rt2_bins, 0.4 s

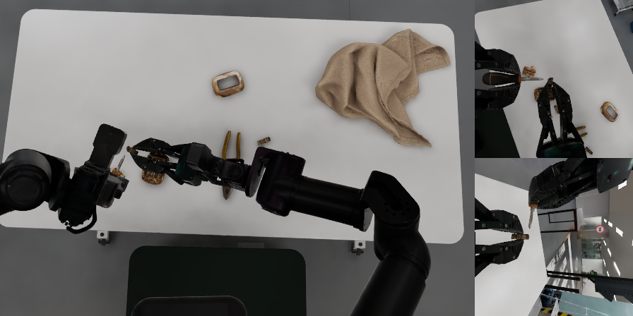R 417 168 160, 26 94 -23, 96 -27 -3, 11. L 352 211 190, 28 1 -96, -36 -93 -12, 18. Camera 180 -61 1291, 20 0 -98, 2 -100 0

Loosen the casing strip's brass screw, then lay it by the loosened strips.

0 128 128 128 128 128 128 255 135 126 126 140 124 127 255
